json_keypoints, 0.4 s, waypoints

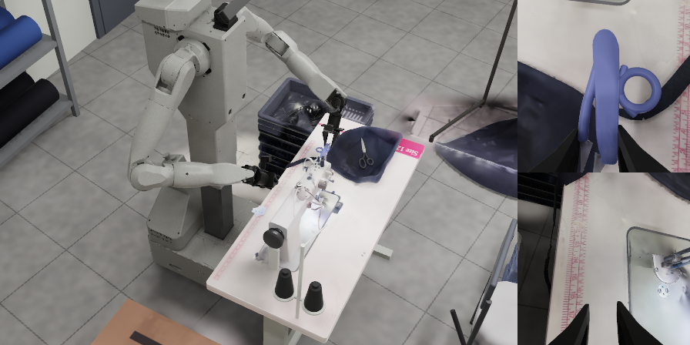R 366 -84 100, 27 66 -70, 93 2 37, 22. L 477 253 95, 7 -56 -82, -99 -12 0, 29. Base. Camera 1235 -1839 2166, -33 61 -72, 88 48 0
{"right": {"points": [334.1, -163.2, 184.4, 346.6, -84.0, 92.6, 385.5, -83.2, 108.1]}, "left": {"points": [468.6, 320.5, 193.4, 452.7, 249.9, 94.6, 501.1, 255.9, 94.6]}, "base": [0.0, 0.0, 0.000]}

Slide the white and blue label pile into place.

{"right": {"points": [313.8, -178.5, 173.3, 340.5, -106.5, 79.6, 370.3, -105.1, 95.2]}, "left": {"points": [499.3, 359.8, 191.9, 498.0, 291.6, 92.6, 517.8, 294.1, 92.6]}, "base": [-0.2, -0.1, 0.000]}
